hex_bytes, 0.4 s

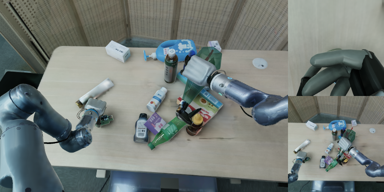R 164 616 430, 6 99 10, -83 0 55, 75, tips -47 76 126, -59 140 132, -60 81 85, -70 68 75, -75 71 47. L -253 822 358, -3 98 -22, 2 22 98, 55, tips -10 85 126, 3 133 140, 8 93 80, 28 73 79, 49 83 86. Camera 850, -5 86 50, 100 6 0

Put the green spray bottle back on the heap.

8028008018008008007DD8008008008008008008008008008008008008008008007D5801813840A665C5628800800800800800800800800800800800800800800800
